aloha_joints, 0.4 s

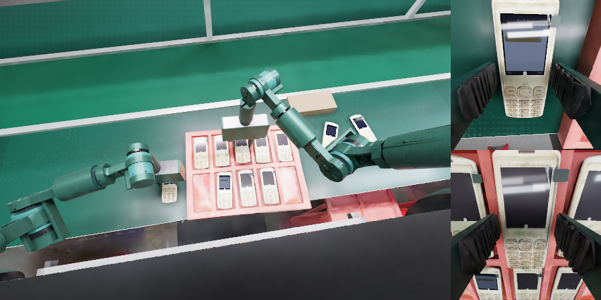R joints -69 100 77 -78 -4 100 34, 402 -125 60, 1 -1 -100, -6 -100 1, 55. L joints 57 86 -24 -86 -31 95 -77, 299 168 30, 1 0 -100, -5 -100 0, 55. Torso joints 15. Base. Head -8 66. Camera 60 -13 800, 40 -6 -91, -15 -99 0
[0.996, 1.496, -0.420, -1.504, -0.548, 1.659, -1.352, 0.69, -1.202, 1.744, 1.340, -1.354, -0.070, 1.741, 0.591, 0.69, 0.015, 0.000, 0.000, 0.000, -0.139, 1.152]

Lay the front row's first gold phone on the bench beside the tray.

[0.996, 1.496, -0.420, -1.504, -0.548, 1.659, -1.352, 0.55, -1.201, 1.722, 1.316, -1.316, -0.030, 1.699, 0.600, 0.55, 0.015, 0.000, 0.000, -0.001, -0.137, 1.149]
